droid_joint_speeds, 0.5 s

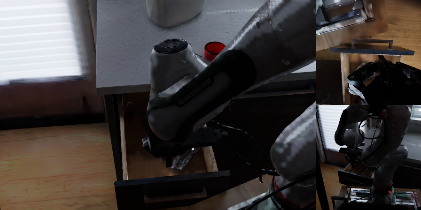R joints 18 -23 31 -169 29 144 36, 208 226 31, -11 4 -99, 25 97 1, 3. Camera -284 467 829, 63 -27 -73, -40 -92 0

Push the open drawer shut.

[0.10, 0.19, 0.21, 0.05, 0.10, 0.14, 0.25, 0.80]
